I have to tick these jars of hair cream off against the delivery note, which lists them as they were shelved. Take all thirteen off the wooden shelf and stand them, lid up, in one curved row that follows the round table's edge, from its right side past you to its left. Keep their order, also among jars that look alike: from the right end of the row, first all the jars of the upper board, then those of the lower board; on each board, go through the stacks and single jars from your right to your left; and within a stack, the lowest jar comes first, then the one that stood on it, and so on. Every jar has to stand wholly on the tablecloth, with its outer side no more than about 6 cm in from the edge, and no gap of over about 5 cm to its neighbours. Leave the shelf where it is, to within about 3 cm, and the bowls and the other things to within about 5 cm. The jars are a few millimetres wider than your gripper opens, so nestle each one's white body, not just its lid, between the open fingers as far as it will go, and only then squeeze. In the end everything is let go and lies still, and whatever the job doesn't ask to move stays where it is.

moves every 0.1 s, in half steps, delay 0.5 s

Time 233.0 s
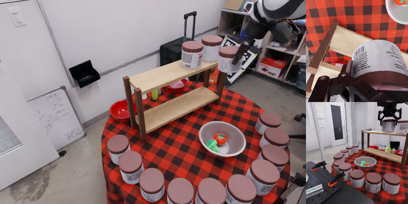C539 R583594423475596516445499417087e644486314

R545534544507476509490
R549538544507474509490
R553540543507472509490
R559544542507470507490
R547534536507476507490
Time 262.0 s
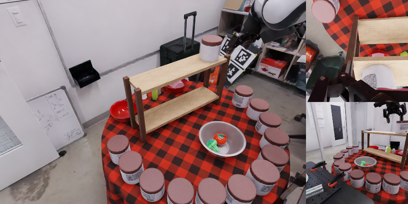C539 R581583433485592537410502457088e637484310

R475510540496506503500
R475510540496506503500
R477508540496506503500
R477506540
R481504535
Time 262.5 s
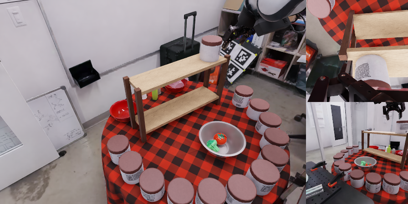C539 R579581435484592537409501458088e636485311

R482502531
R485500524
R487498522
R487496520
R489496520
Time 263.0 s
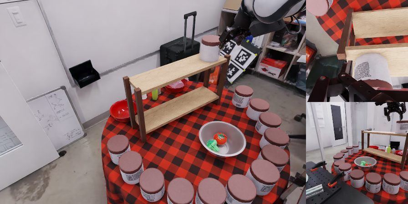C539 R577583438484592536409501458088e636486315

R489496520
R492498515
R495498511
R499498504
hold
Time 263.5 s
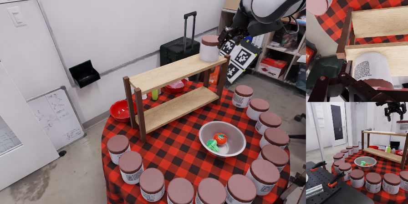C539 R576583439484592536409500459088e636487317

hold
R501498496
R501500496
R501500496
R501500496
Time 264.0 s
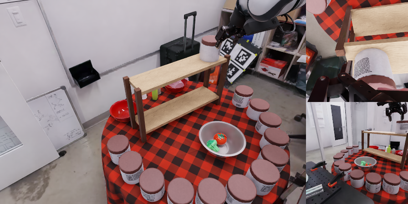C539 R575583442484592535408500461088e636488319

R501500496
R501500496
R501500496
R501500496
R501500496
R501500496
R501500496
R501498496
R502498498
R502498498
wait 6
R495510511
R491520521
R483538539
R477552552
R474550556
R469544563
R467536565
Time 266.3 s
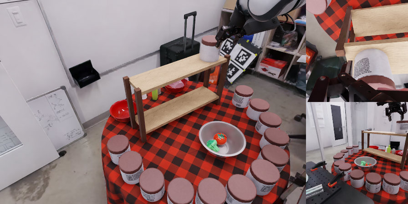C539 R575583441485592536408500461088e636489319

R469526563
R470522559
R473518552
R476514548
R478510546
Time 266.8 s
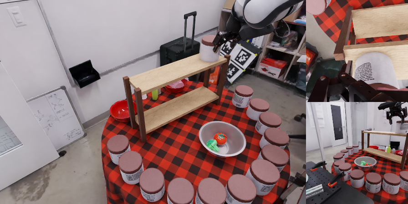C539 R574590446486593535408501461088e635492325

R480510543
R482510543
R485510536
R486512530
R489512524
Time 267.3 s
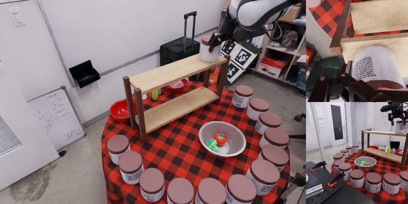C539 R571592451485592536408500460088e634496330

R491510521
R493510519
R493510519
R492510517
R494508513
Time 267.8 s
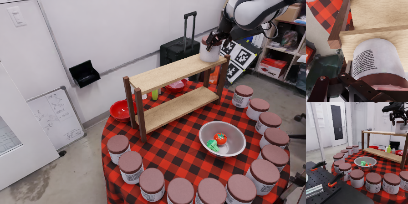C539 R569592454484592536408500460088e633498332

R495504509
hold
hold
R502496498
R503496495
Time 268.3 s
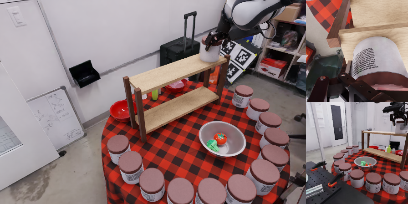C539 R568593456484592536408500461088e632499334

R503498495
R503498495
R503498495
R503498495
R503498495
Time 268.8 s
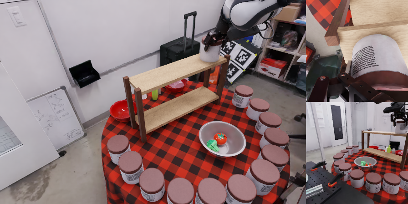C539 R568593457484592536408500461088e632500335

R503498495
R503498495
R503498495
R503498495
R503498495
R503498495
R503498495
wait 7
R498500502500498500460
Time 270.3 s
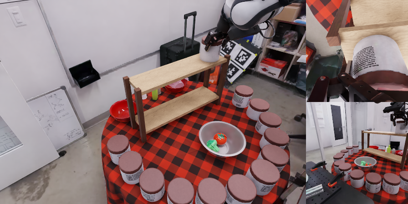C539 R568593456485592536408500461088e632499334

R496500503500498500460
R499502504500498500460
R497502505500498500460
R498484502500498500460
R500466500
R509458480500496500490
R519452461500494500490
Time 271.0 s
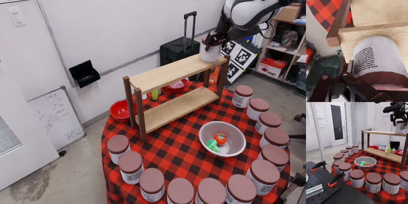C539 R568593456485592535408500461084e632499334

R529454437502490500490
R539458418502486500490
R541464407502484502490
R547468404505484503490
R551470406507484503490
R555470407507484503490
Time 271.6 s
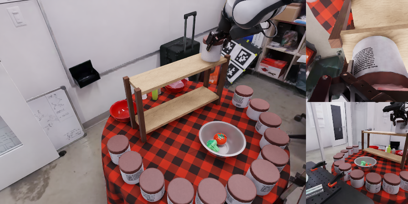C539 R571592453485593534408500460084e634497331

R541470436507488503490
R553472458508488503490
R564476479508488503490
R563480491508488503490
R569484516508490503490
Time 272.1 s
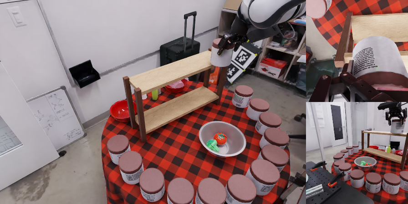C539 R581591436482594531412499452084e638488318

R568486537510490503490
R568488553511490505490
R547484550509492505490
R543492561509492505490
R539500573509492507490
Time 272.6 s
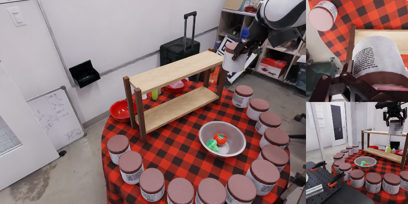C539 R592593430482594529414499448084e640484311

R543504587509490507490
R530498583509492507490
R529504591507492507490
R526510597507490507490
R529518605507490507490
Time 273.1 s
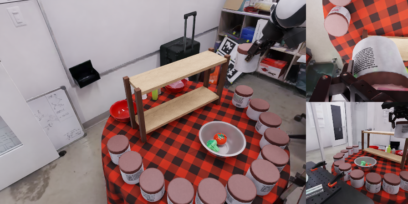C539 R605596434482594529416501446084e643485313

R521512592507490505490e513540565
R516520597507490505490e512548571
R508528600507490505490
R499534607507490505490
R491524592507490505490
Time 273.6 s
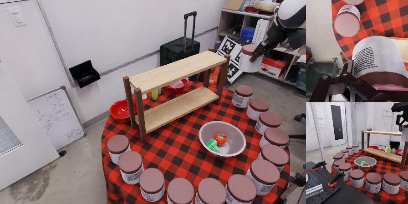C539 R614601443480594529418500443084e647489321

R483532593507490503490
R475536596506490501490
R470544603506490501490
R474532589506490501490
R468538587506490501490
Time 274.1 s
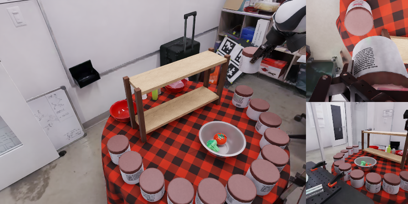C539 R619610454478593529419499441084e650497332

R464542588506490499490
R457548593506490499490
R463536580506492499490
R463544578506492499490
R464552576504494499490
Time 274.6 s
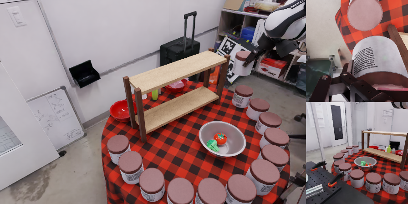C539 R616619464476593528421498438084e650507342

R465558578504494499490
R468570573504494499490
R471580569506494499490
R476578560506494497490
R485582551506494497490
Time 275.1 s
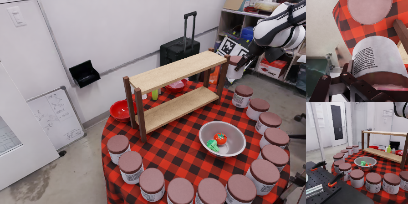C539 R610631472474593528423498436084e647520352

R492582544508494499490
R495570539508494499490
R499564536510496499490
R499556535510496499490
R497546535512496498490
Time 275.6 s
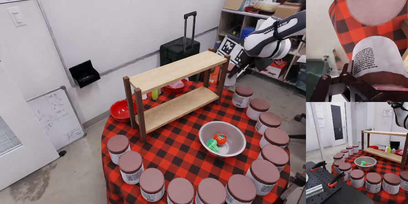C539 R607645477474593526424497435084e645532357

R495536533512496498490
R495528533510496499490
R495520533510496499490
R495514533510496499490
R493508533510496497490
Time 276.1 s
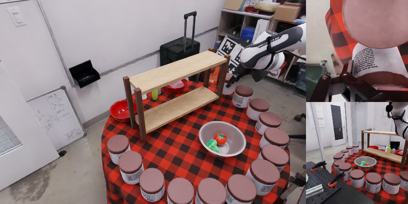C539 R608661476474593525424496435084e645543361

R492506531510496497490
R492508531510496497490
R492510529510496499490
R494508529510496499490
R494504529510496499490
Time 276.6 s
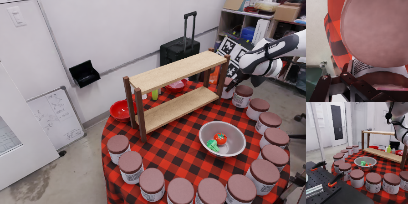C539 R608666476474593525424496435084e645547361

R494502527510494499490
R493502525510494499490
R493502525508496499490
R493502523508496499490
R492500517
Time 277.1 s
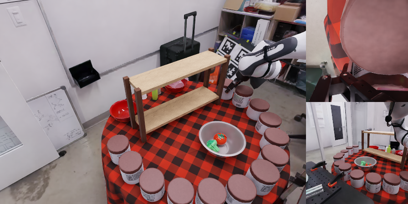C539 R608668477474593526424497435084e645549362

R494500513
R495500509
R499500504
hold
hold
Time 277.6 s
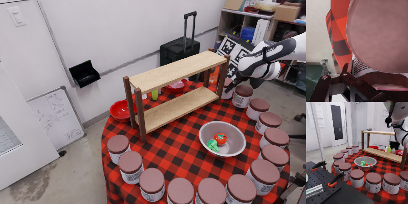C539 R608668479474592528425499433084e644551362

hold
R502498500500502498514
R502498498
R502500498
R503502493
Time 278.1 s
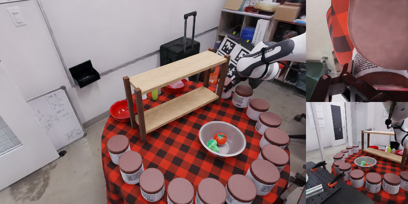C539 R607668480474592529426500433084e644552362

R505504489
R505504489
R511494480
R520484471
R527456462
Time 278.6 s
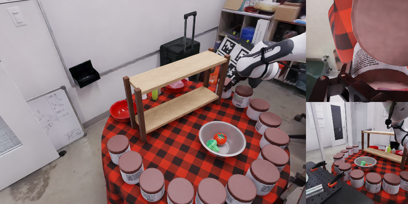C539 R607667481474592531426502433088e644551362

R532428453
R529392449
R527368446494500503500
R518354441495500505500
R515350435493498505500
R511370432490498503500
R507390434490498503500
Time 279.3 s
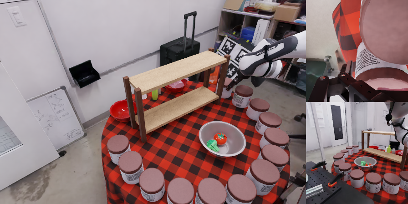C539 R612661480476592531425503433088e646544360

R500432441490500503500
R495466450491500505500
R490492459491500505500
R489502465491498505500
R490502471493498505500
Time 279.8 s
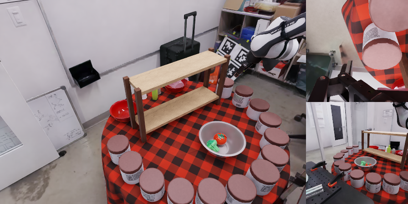C539 R616636477476591533426505433088e649526355

R490498475493500505500
R493494479495500505500
R496492486
R499494492
R499496496
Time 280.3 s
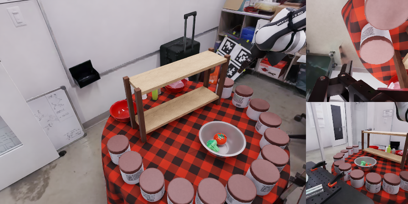C539 R616632473476592531425503433088e650519351

hold
hold
R500502502
R501502504
R501502504
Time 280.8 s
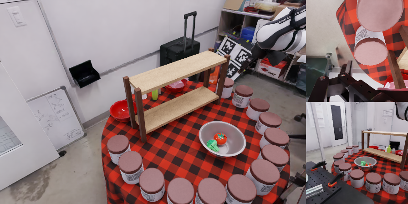C539 R616631471474592529425500434088e651518350

R501502504
R501502504
R501502504
R501502504
R501502504
R501502504
R501502504
R501502504
R501502504
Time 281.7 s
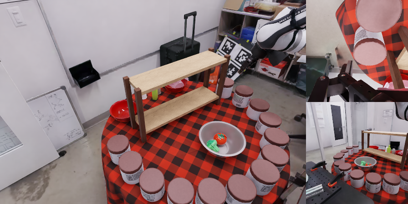C539 R616631471474592529425500433088e651518350

R501502504
R501502504
R501502504
R499502504
R499502504
R499502504
R499502504
R499500504
R499500504
R499500504
hold
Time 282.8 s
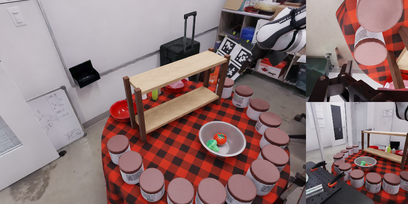C539 R616631471474592529425500433088e651518350

done
